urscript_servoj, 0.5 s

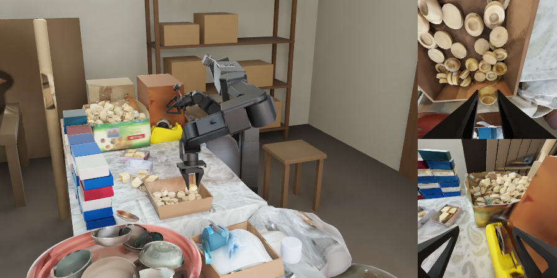R joints 18 5 -2 -149 -3 -2 63, 400 -215 196, 93 0 -37, 1 -100 3, 99. L joints 82 -96 -103 102 38 -64 -46, 314 518 96, -4 12 -99, -98 -18 1, 33. Torso joints 100. Base. Camera 390 1968 816, -9 -94 -34, -100 9 0
servoj([0.3087, 0.0865, -0.0309, -2.5926, -0.0557, -0.0341, 1.0925]) # right
rq_move(2) # right
servoj([1.4296, -1.6807, -1.8010, 1.7837, 0.6612, -1.1142, -0.7952]) # left
rq_move(171) # left
set_torso([0.100])
set_base([0.000, 0.000, 0.0000])

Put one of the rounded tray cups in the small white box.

servoj([1.4296, -1.5328, -1.7934, 1.8592, 0.8562, -0.9978, -1.0058]) # left
rq_move(187) # left
set_base([0.000, 0.000, 0.0007])
